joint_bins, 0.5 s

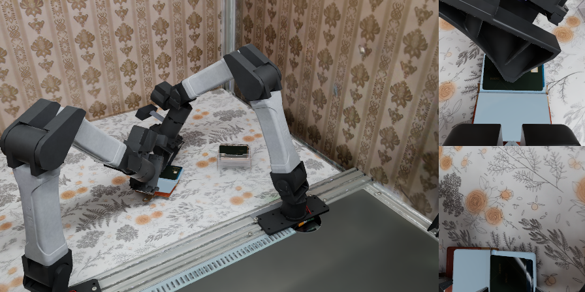R joints 25 113 78 -35 -24 -13, 333 -81 32, 11 50 -86, 70 -65 -29, 56. L joints -54 100 49 3 -8 -8, 251 -4 14, 51 -46 -73, -67 -74 0, 0. Camera -630 252 762, 74 -39 -55, -47 -88 0

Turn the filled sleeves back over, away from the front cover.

128 128 132 125 128 128 191 128 128 128 128 128 128 0
